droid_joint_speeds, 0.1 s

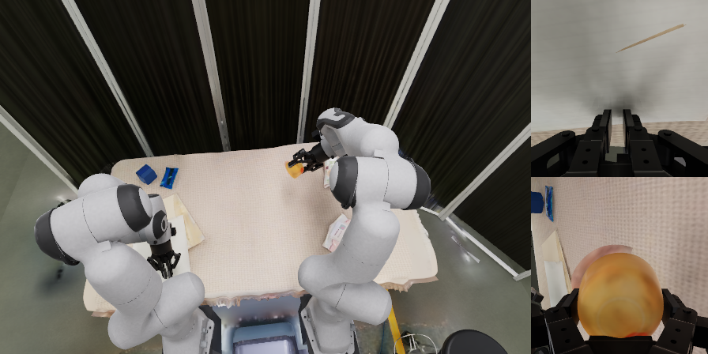R joints -34 18 22 -122 46 116 -87, 534 -215 170, -1 74 -67, 0 -67 -74, 63. L joints 26 9 -9 -160 14 132 -43, 196 335 23, -59 -1 -81, 2 -100 -1, 12. Camera -193 -41 1203, 56 -3 -83, -10 -99 -3

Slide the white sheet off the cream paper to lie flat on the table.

[0.00, 0.00, 0.00, 0.00, 0.00, 0.00, 0.00, 0.72, -0.16, -0.03, -0.22, -0.08, -0.28, 0.03, -0.15, 0.86]
